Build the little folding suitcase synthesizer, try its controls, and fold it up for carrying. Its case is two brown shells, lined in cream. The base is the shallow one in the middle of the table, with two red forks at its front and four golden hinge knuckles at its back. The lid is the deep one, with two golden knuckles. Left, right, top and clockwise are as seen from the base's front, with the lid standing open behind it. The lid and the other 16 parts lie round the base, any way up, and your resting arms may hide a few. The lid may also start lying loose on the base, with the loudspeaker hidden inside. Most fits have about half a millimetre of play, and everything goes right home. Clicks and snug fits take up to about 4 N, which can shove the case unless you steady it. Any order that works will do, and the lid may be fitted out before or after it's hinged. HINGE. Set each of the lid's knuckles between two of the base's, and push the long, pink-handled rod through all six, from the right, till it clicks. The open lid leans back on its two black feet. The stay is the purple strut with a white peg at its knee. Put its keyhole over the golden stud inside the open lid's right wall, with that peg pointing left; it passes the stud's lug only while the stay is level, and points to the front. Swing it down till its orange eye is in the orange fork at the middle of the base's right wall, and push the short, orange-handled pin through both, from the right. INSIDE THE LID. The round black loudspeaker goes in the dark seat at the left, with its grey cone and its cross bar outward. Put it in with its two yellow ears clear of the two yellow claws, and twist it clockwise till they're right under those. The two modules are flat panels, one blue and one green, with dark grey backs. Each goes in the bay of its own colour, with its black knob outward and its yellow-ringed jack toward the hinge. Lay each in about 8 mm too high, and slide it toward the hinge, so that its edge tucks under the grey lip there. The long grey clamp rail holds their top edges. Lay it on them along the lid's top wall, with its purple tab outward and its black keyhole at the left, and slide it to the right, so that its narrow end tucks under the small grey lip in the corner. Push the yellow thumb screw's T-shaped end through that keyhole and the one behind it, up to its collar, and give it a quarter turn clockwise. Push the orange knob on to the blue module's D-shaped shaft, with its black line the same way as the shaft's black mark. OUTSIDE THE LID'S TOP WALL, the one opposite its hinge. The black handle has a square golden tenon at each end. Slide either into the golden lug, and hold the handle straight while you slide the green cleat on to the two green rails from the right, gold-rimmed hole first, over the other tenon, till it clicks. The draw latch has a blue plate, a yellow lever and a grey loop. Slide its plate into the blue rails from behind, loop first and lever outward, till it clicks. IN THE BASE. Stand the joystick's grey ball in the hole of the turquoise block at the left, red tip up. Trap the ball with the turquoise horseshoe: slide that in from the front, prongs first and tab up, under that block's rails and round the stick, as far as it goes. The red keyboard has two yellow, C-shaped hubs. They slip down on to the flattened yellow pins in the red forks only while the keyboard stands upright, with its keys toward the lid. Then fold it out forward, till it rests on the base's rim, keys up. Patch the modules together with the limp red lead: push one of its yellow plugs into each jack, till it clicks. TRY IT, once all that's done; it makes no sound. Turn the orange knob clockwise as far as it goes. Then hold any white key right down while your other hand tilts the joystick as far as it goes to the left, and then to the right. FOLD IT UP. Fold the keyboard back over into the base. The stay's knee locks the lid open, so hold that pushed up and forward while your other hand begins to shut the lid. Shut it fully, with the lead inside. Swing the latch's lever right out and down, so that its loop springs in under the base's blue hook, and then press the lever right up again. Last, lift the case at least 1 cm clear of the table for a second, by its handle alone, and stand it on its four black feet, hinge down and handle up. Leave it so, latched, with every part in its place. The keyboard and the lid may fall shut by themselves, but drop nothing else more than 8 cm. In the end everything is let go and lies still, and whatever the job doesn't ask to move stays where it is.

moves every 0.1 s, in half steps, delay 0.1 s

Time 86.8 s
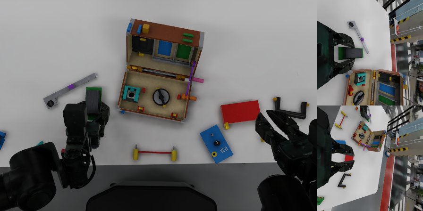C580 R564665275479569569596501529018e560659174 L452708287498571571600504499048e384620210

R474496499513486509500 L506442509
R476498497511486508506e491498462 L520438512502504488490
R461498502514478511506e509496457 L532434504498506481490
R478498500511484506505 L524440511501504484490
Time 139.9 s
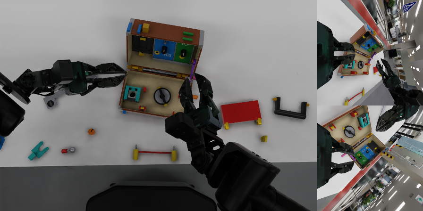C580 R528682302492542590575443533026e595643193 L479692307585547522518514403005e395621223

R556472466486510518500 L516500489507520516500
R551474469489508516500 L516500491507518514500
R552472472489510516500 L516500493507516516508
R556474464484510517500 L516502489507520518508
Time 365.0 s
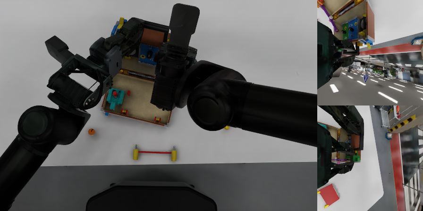C580 R517671319516580558597498477027e578587244 L493665331556534575508407536017e410644210

L497520493
L497520493
L497520493
L497520495
L497520495
R498500500 L497520493
R494500501 L497520493
R491502502 L497520493
R491500502 L497520493
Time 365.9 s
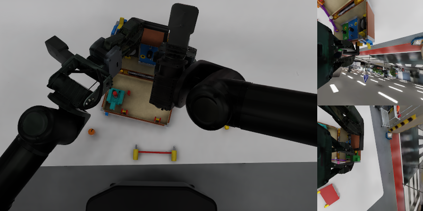C580 R517671319517580558597497476027e577587245 L493665331556534575508407536017e410644210

R492500500 L497522493
R492500500 L499522494
R492500500 L499522494
R494500499 L499522494
R494500499 L499522494
R494500501 L499522494
R492500500 L499522494
R492500500 L499522494
R492500498 L499522494
R492500498 L499522494
R494500499 L499522494
R494500499 L499522494
R494500499 L499522494
R492500498 L499522494
R492500498 L499522494
R492500498 L499522494
R492500498 L499522494
R492500498 L499522494
R492500500 L499522494
R492500500 L499522494
R492500498 L499522494
R492500498 L499522494
R494500499 L499520494
R494500499 L499520494
R494500499 L500522492
R494500499 L500522492
R494500499 L499522494
R494500499 L499522494
R494500499 L500522492
R492500498 L500522492
R492500498 L499522494
R500500500500500500490 L500522492
L500522492
L499522494
L499522494
L500522492
L500522492
L499522494
L499522494
L500522492
L499522494
L499522494
L500522492
L499522494
R500498500500496502490 L499522494
L499522494
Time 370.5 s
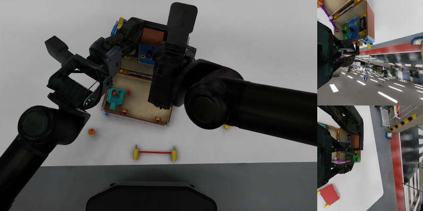C580 R517671320516580558597497476027e577587245 L493665332556534576508407536017e410644210

R498498500502496502490 L499522494
L499522494
R498498500500496502490 L499520494
L499520494
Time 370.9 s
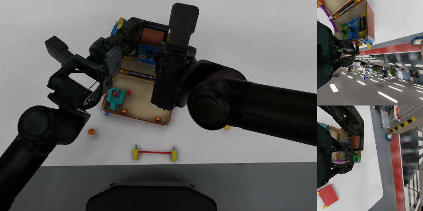C580 R516671320514580559598499479027e578587244 L493665332556534576508407536017e410644210

R500498500 L499522494
R498498500 L499522494
R498498502 L499522494
R496498501500502498490 L499522494
R496500499 L499522494
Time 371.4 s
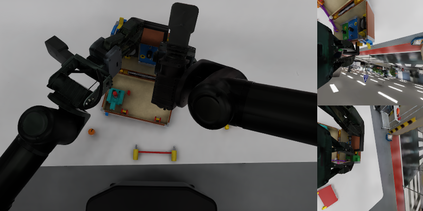C580 R516671320515580559598498478027e578586245 L493665332556534576508407536017e410644210

R496500501 L499522494
R496500501e493490503 L499522494
R496500501e496488501 L499522494
R500502500 L499522494
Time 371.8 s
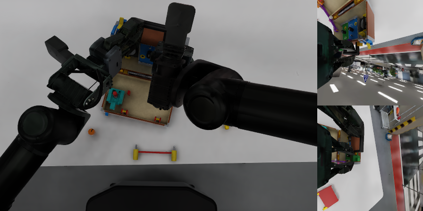C580 R515671320515579559598498478027e576586245 L493665332556534576508407536017e410644210

R498502500 L499522494
R498500502 L499522494
L499522494
R498498502 L499522494
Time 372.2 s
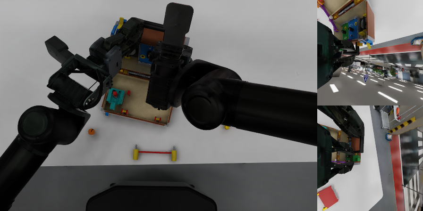C580 R514671320515579559598498478027e575586245 L493665332556534576508407536017e410644210

L499522494
R498498502 L499522494
L499522494
R498498502 L499522494
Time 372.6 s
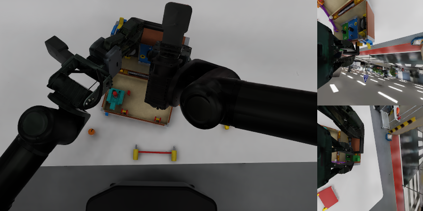C580 R514671320515579559598498478027e575586246 L493665332556534576508407536017e410644210

L499522494
R498498502 L499522494
L499522494
R498498502 L499522494
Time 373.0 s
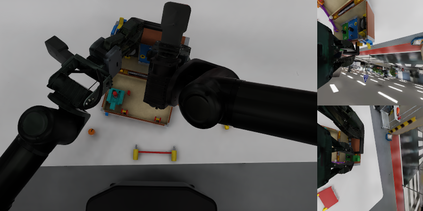C580 R513671320515579559598498478028e574586246 L493665332556534576508407536017e410644210

R500500500 L499522494
L499522494
L499522494
L499522494
L499520494
L499520494
L499520494
L499520494
L499520494
L499520494
L499520494
L499520494
L499520494
R498500500 L499520494
R496502501 L499520494
R494502501 L499520494
R493500503500498500490 L499520494
R493502503 L499520494
R493502503 L499520494
R494502501500498502490 L499520494
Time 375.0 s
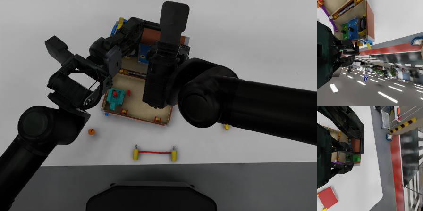C580 R513671320515579559598497479028e574586246 L493665332556534576508407536017e410644210

R494502501 L499520494
R496502501 L499520494
L499520494
R498500500 L499520494
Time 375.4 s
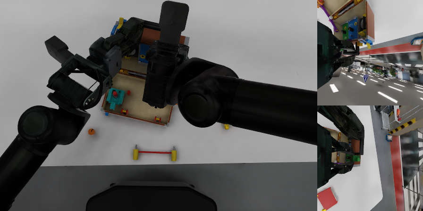C580 R512671321514580559598498480028e574586246 L493665332556534576508407536017e410644210

R496500501 L499520494
R494500501 L499520494
R496500501 L499520494
R496500501 L499520494
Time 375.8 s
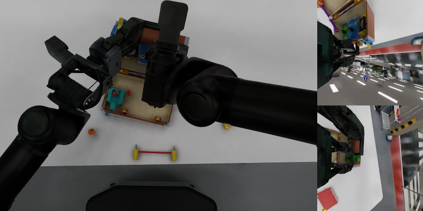C580 R512671321514580559598498479028e573586246 L493665332556534576508407536017e410644210

R496500501 L499520494
R496500501 L499520494
R496500499 L499520494
R496500499 L499520494
R496502499 L499520494
R496502499 L499520494
R496500501 L499520494
R496500501 L499520494
R494500499 L499520494
R496500499 L499520494
R496500499 L499518494
R494502501 L499518494
R500500500 L499518494
L499518494
L502518492
L502518492
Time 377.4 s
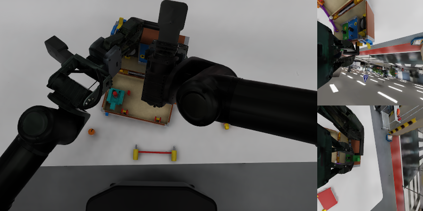C580 R512671321514580559598498479028e573586246 L493665332556534576508407536017e410644210

L499518494
L499518494
L499518494
L499518494
L499518494
L499518494
L499518494
L499518494
R500500500500500500514 L499518494495500503514
R500500500500500500508 L499518494495500503513
R500500500500500500506 L501518494498500502511
L501512496
L499508496
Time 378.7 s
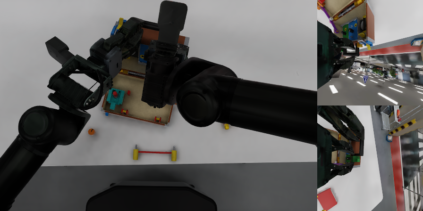C580 R511671321513580559598499480034e573586246 L493666331556535575509407537030e410644210

L500506498
L500506498
L500506498
R497478483 L482496476
R494454466 L464486454
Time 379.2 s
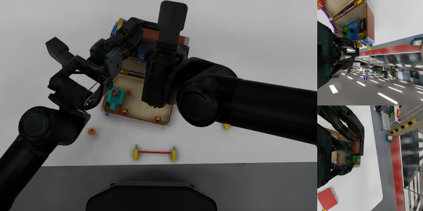C580 R512670319514580559598498479034e575585246 L492666329556535575509407537030e408644208

R489456471 L465488460
R502480482512492513500 L461496460503504515500
R514498480520486520500 L458486455509512526500
R519512477510490512500 L469486469506510520500
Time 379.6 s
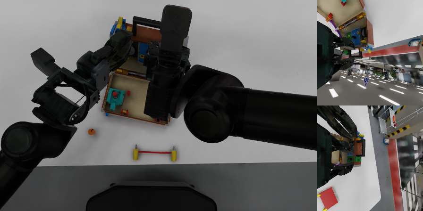C580 R511663316507576565599505484034e580583244 L484666322554540574517408536030e401642202

R516516479509488514508 L473488472506510520500
R516510489520484520508 L469492463509514528500
R535526478520484520506 L455494459511516535500
R527528475520482520500 L458492457512518533500
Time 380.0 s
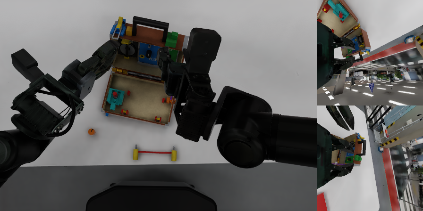C580 R514664314490566574598519496040e594588237 L476666315552547572537412530030e390635199

R531528478520484520500 L458494457510518533500
R531528478521482518500 L458494457509516534500e458456477
R535530476522482514508 L459492457509516534500e462454478
R537528479524482515508 L461492458510518533500
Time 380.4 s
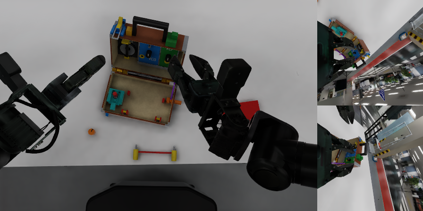C580 R519667311467546583593533518043e606596226 L464667305546556568564425518030e379623194

R538532481524484513506 L457494459512518533500
R542532484524484511500 L458494457510518533500
R540532481525482507500e518546459 L460496455508518532500
R544532484526482505500e511546463 L461494458509518534500
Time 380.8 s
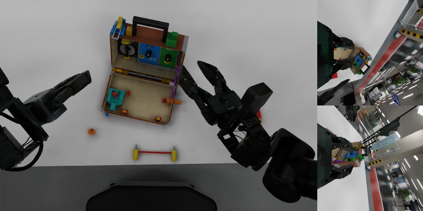C580 R524670307451525584585535539048e611604218 L454667297539563567582443505030e372610190

R542532484526480503509 L462496456509518534500
R542530484529480500509 L462496456510518533500
R542530484527480497507 L462498454510518533500
R538532483525478495500 L462500454508518534500
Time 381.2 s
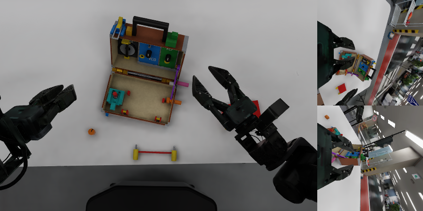C580 R531674304439509579577528557055e611611214 L445667290532567567593463493030e368597187

R538528485526478491509 L463502452508518534500
R538528485525478487508 L462500454508518532500
R540528483524478482506 L463502450506518532500
R540528485522478482500 L463502452508518532500
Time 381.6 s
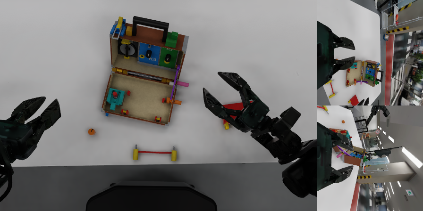C580 R537679300426499567567511574063e607619213 L435667281522569569597489480030e366581185

R540526485520478480509 L484502468504510519500
R538526485519480475509 L501504484
R539524487516480473507 L511500496
R535522487512478472500 L511498498
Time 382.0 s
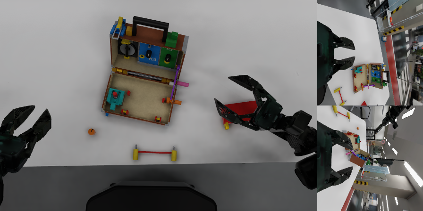C580 R544684296416503554553490584071e604624213 L430667277517570569597502475030e367573184

R535520489510480471500 L511498498e501494504
R535520489508480469500 L511498498
R533520486504480468500 L509498498
R537518489500482467500e524464503 L504498499
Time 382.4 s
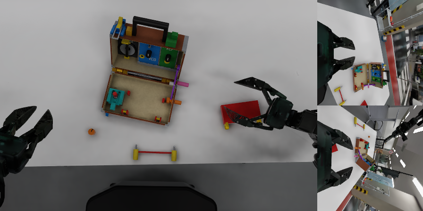C580 R550689292410519540535476590072e604622214 L431667276518570569597501475030e367572184

R537516489498484467500e530452502
R535506497498486469500
R530508492494484468500
R530508492492486468500
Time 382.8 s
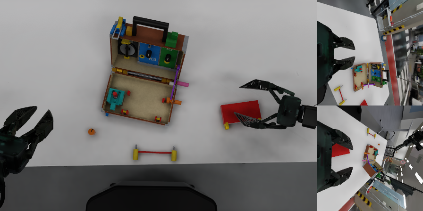C580 R557694289414542528517472595072e609613215 L431667276518570569597501474030e367572184

R528508491492488468500
R526508491490488467500
R525508489486488469500
R525506489485488471500
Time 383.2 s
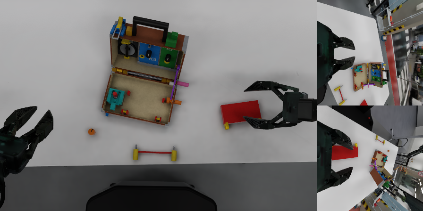C580 R564697286425564516501478597072e613601217 L431667276518570569597501474030e367572184

R513500494493494484500e506480499
R511502496493496486500e504484499
R514508491487494481500
R511504494489494482500
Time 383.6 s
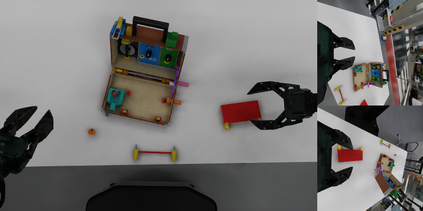C580 R568699284435576506493486599072e613595218 L431667276518570569597501474030e367572184

R502500498496496491500
R503502495494496491500
R508506491491496486500
R507504495493494486500
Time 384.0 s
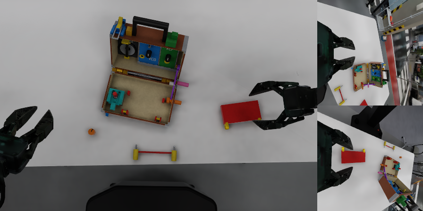C580 R570701283444583499489494599072e612592220 L431667276518570569597501474030e367572184

R507504493493494486500
R505504495494496491500
hold
hold
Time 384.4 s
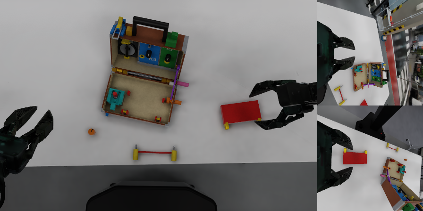C580 R571701282449586495486498599072e611590222 L431667276518570569597501474030e367572184

hold
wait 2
R492516498
R484528499
R481530494
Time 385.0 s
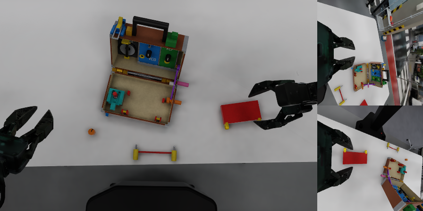C580 R571703282450586494486498599072e611591222 L431667276518570569597501474030e367572184

R486524497
R488518498
R490514498
R490512500
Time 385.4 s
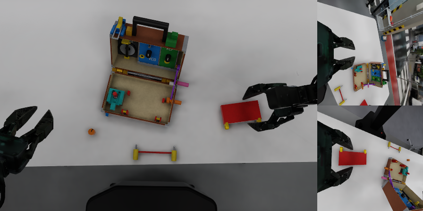C580 R568708281450586494486499599072e609593224 L431667276518570569597501474030e367572184

R490514500
R490514500
R490512498
R494506501500502500460
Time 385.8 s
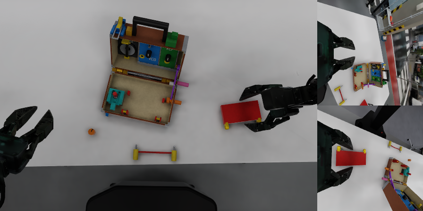C580 R567710281450586494486499599072e608595225 L431667276518570569597501474030e367572184

R496502501500502500460
R496500499500500500460
R496500499500500502460
R496500499500500502460
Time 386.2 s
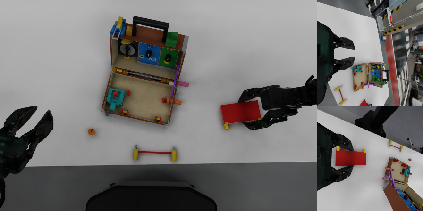C580 R566711281450586494487499599059e607595225 L431667276518570569597501474030e367572184

R498500500500500500460
hold
hold
hold
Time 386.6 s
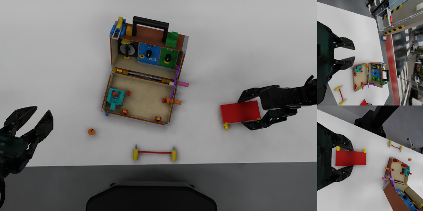C580 R566711281450586494487499599059e608594225 L431667276518570569597501474030e367573184

hold
R500476500 L529500489498502489500
R500452500 L558500477498504479500
R501446504 L558502473498504481500
R485446501507494504490 L560498473496504481500
R470442498511488506490 L566490476496506477500
